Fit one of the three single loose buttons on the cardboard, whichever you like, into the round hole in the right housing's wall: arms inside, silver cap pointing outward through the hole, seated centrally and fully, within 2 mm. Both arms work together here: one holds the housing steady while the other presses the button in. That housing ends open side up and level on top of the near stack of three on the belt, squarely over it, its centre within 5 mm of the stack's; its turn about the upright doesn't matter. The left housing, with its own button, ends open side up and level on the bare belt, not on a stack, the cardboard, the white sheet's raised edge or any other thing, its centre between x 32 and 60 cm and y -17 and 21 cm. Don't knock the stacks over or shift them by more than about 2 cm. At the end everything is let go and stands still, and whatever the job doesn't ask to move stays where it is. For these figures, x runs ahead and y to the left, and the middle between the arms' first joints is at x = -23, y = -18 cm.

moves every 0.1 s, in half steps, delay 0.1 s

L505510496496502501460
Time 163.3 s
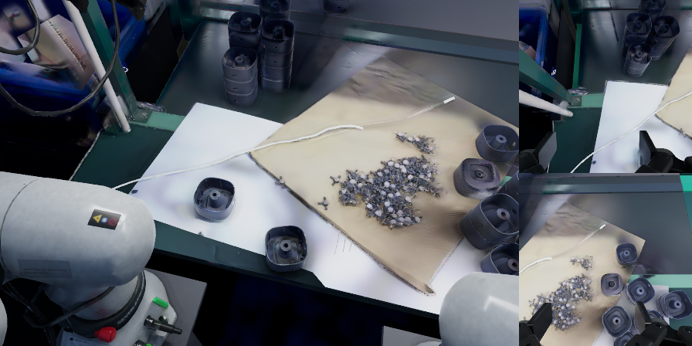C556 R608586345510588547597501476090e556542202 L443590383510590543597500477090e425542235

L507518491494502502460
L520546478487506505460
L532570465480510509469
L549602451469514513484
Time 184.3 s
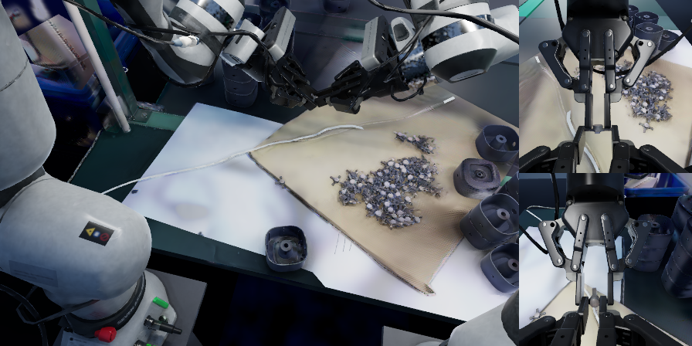C556 R530646394423561519524500597023e571522296 L528649394577560481476500403032e451522327

R536476483501502502520 L496490501497496503490
R551464470501502502520 L484488508496490506490
R552468429501502502520 L452474521488474515490
R546474389499500504507 L425460534483462523490
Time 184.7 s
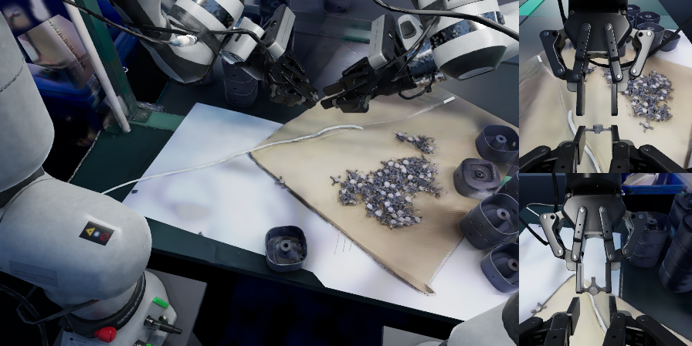C556 R536644392424562519524500597043e573520292 L527647395577562483480498402032e449521324

R521492349493504479500 L399444546479448531490
R503506325487506456500 L386432550476440536490
R478512338480512431500 L391434544475436536490
R455508359479514414500 L399440539475434536490
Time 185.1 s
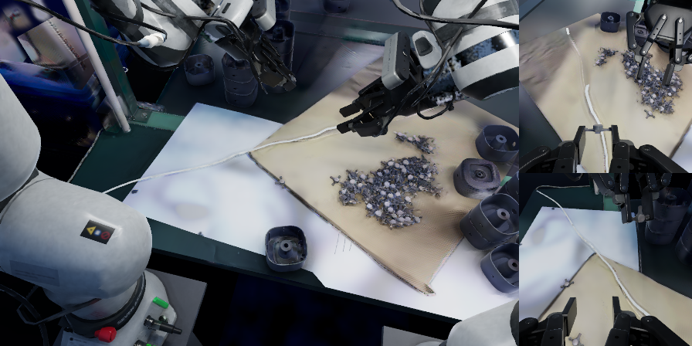C556 R540648373437577514527504596043e574516278 L511638402568573495509485402032e445517314

R439510373477518409500 L414452534475432536490
R438522376475524405500e452498398 L425462533475432536490
R430544359472540414500e444504424 L437470531475434536490
R423560340471554421500e439506445 L445474530475434536490
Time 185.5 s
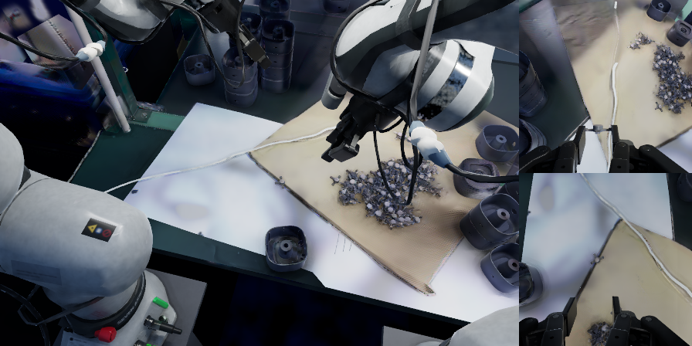C556 R528649356474596506537504593043e569514261 L497630407549587505549478416032e441515303

R420568331476566436500e442508450 L451478530476434536490
R419570321480572448500e449508452 L456476532476434536490
R426564329485570463500e460508452 L461474535476434536490
R440556345489566474500e471508453 L464474536476436534490
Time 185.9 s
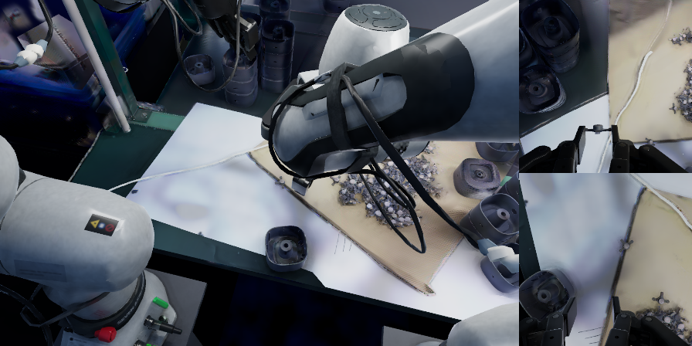C556 R517656340493600502558503581043e565515257 L490627408530595508575481437032e441514299

R463542382494550483500 L468474536477440531490
R486526422499534490500 L473478537478446529490
R503508465501518497500 L481484536481454524490
R509500489500510500500 L487492536481462519490
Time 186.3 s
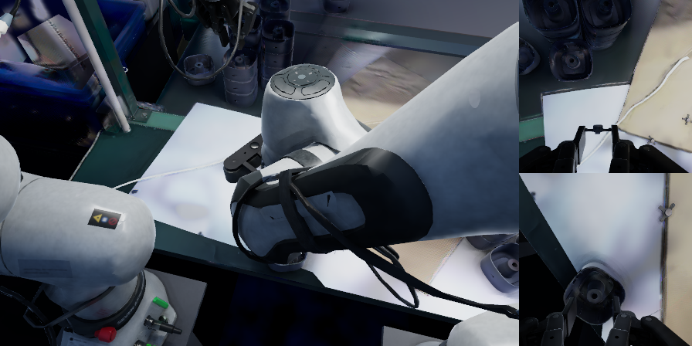C556 R511662324501600500575499567043e561515254 L484622409512599505592490463032e442514299

R509496495 L494500536484472514490
R509496495 L500506536486480509490
R509496495 L503508533491488505490
R509496495 L506510530492492503490
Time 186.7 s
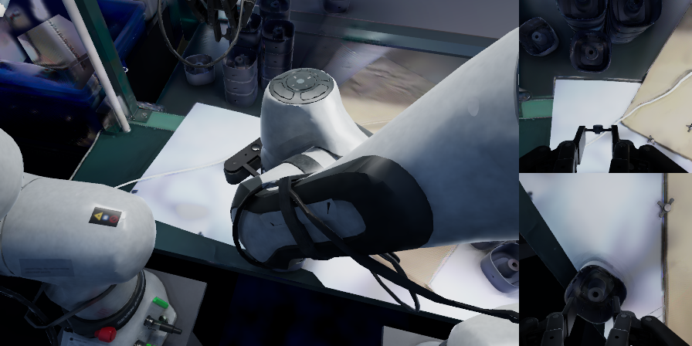C556 R511662324501600500575499566043e561516254 L482621410506600501596494474032e443515302

R507496495 L507508527494496502490
R507498495 L509506525
R505498496 L509506525
R502498495 L510506524
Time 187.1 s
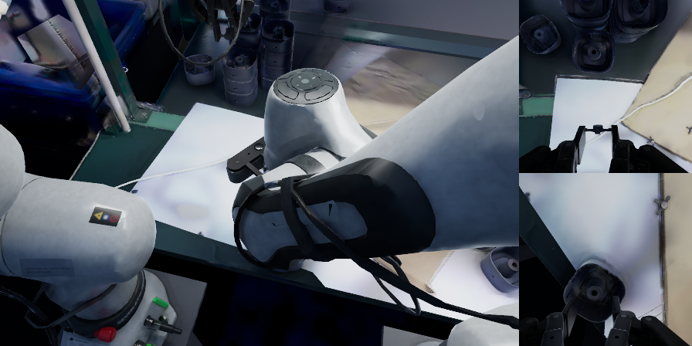C556 R512661324501600500577499564043e561516252 L482622411505600500597495476032e443515304

L509506520
R499500496 L505504513
R497500497 L502502506
R497500497
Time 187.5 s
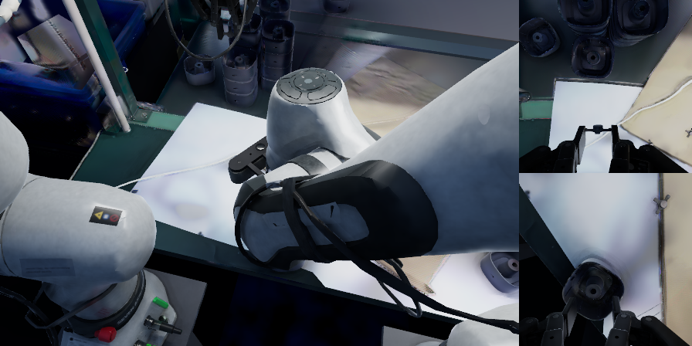C556 R512661324501600500576499565043e562516252 L483623414505600498597494476032e444515308

L499496496
L498494494
L498494494
L498496494
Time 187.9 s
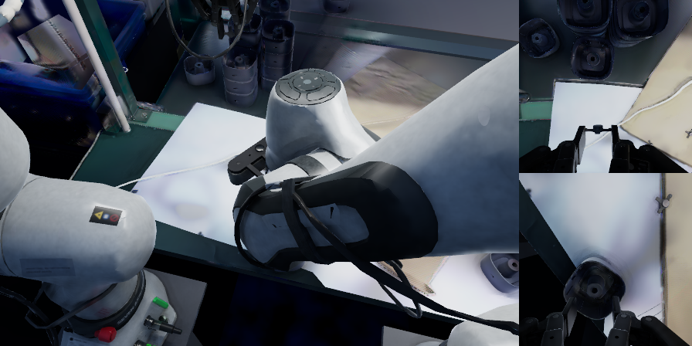C556 R512661323501600500576499565043e562516252 L484623414505600498597494476032e444516309

L498496494
L498496494
L498496494
L498498494
L498500494
L498502494
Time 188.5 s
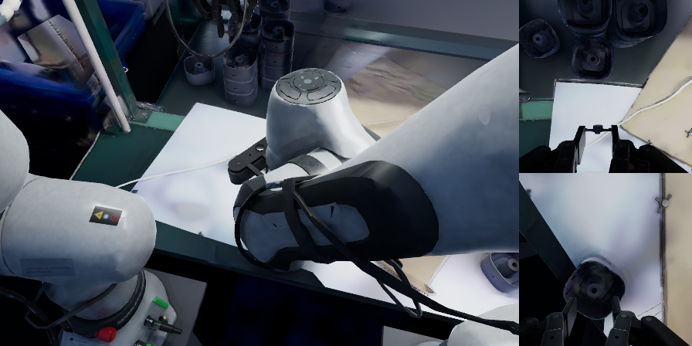C556 R512661324501600500576500565043e562516252 L483622414505600499597495476032e444515308

L498504494
L498504494
L499504496
hold
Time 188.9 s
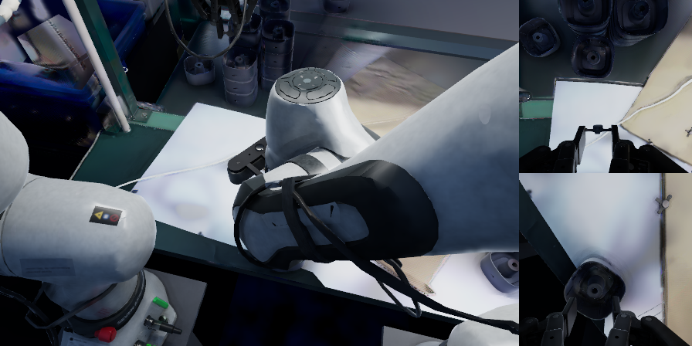C556 R512661324501600500576500565043e562516252 L483622413505600498597495476032e444515307

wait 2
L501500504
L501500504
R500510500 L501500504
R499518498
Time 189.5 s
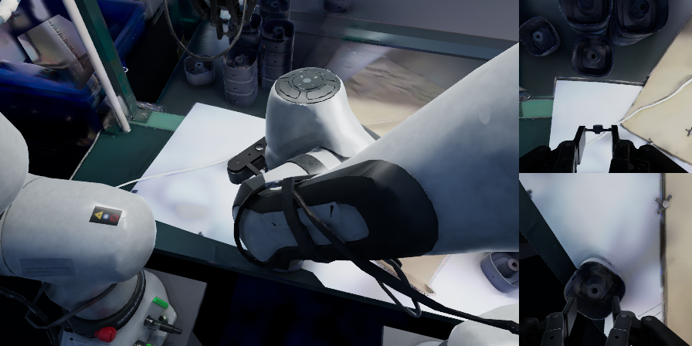C556 R512661324501600500576500565043e562516252 L483622413505600499597495476032e444515307

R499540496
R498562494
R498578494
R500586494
